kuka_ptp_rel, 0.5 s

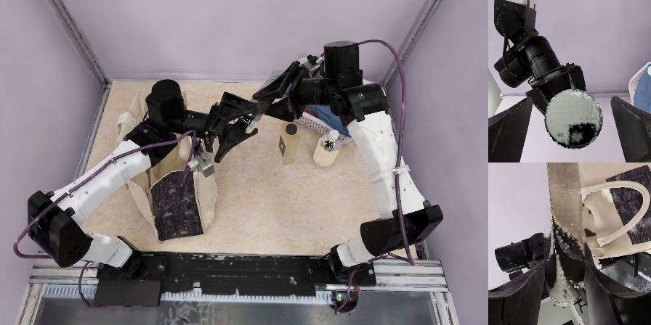R joints 17 86 102 -50 -42 66, 312 -68 407, 38 83 -41, -20 -36 -91, 43. L joints -35 81 72 8 67 93, 254 -44 407, -21 -98 -1, 2 0 -100, 87. Camera -159 -41 965, 48 2 -88, 2 -100 -1

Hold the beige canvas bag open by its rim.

R: PTP_REL {A1 0.04, A2 -0.03, A3 -0.17, A4 0.39, A5 0.01, A6 0.12}
R: GRIP(0.6)
L: PTP_REL {A1 7.60, A2 -2.88, A3 -1.04, A4 -2.46, A5 7.16, A6 0.10}
L: GRIP(86.6)
